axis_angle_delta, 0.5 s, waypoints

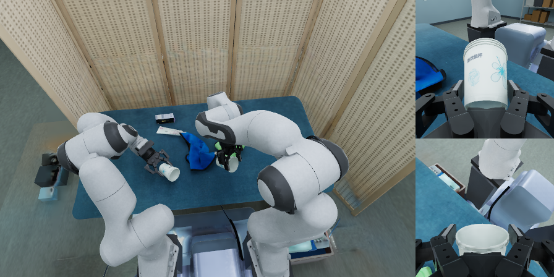R 302 -113 237, -52 -21 -83, -65 72 23, 73. L 374 222 77, -59 -71 -38, -76 64 -2, 59. Camera -194 5 1187, 56 -1 -83, -5 -100 -2

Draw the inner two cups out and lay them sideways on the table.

right position: 0.6 -9.7 -4.1; rotation: 0.75 -0.66 0.02 8.9; gripper: 7.3
left position: -0.9 2.0 -3.3; rotation: 0.75 -0.66 -0.03 19.6; gripper: 5.9
